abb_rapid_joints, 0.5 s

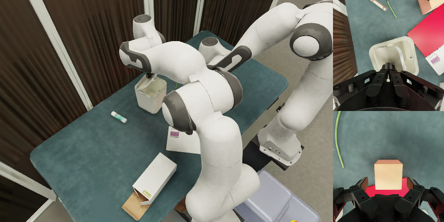R joints 6 6 3 -146 -1 152 30, 446 -175 95, -1 0 -100, -91 -42 1, 85. L joints -15 22 -4 -99 1 121 28, 622 45 226, 0 -1 -100, -100 4 0, 1. Camera 1 499 1107, 39 -36 -85, -68 -74 0
T_ROB_R: MoveAbsJ [6.5,6.1,2.9,-146.4,-0.6,152.2,29.8], vmax, fine, tool0;
T_ROB_R: g_MoveTo 85.0;
T_ROB_L: MoveAbsJ [-15.0,22.4,-3.6,-99.0,1.0,121.5,28.3], vmax, fine, tool0;
T_ROB_L: g_MoveTo 1.2;

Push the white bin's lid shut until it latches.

T_ROB_R: MoveAbsJ [6.5,6.1,2.8,-146.4,-0.6,152.2,29.8], vmax, fine, tool0;
T_ROB_L: MoveAbsJ [-16.1,20.4,-3.7,-110.1,1.6,130.2,25.9], vmax, fine, tool0;
T_ROB_L: g_MoveTo 0.0;
